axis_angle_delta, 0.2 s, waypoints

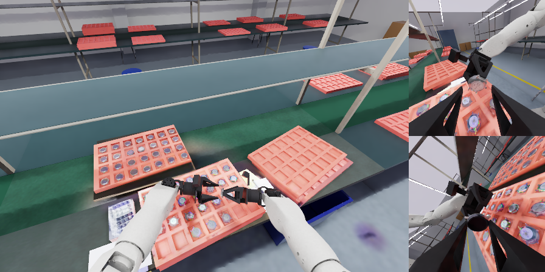R 584 -43 212, 8 100 3, 57 -2 -82, 42. L 588 -3 220, -9 -99 -5, -99 9 -14, 56. Base. Camera 157 60 948, 74 -1 -68, -1 -100 1

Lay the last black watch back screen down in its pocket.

right position: 0.0 0.0 0.2; rotation: -0.83 0.00 0.55 0.1; gripper: 3.1
left position: 0.0 -0.1 0.0; rotation: 0.17 -0.47 0.86 0.6; gripper: 5.7
base: 0.0 0.0 0.1
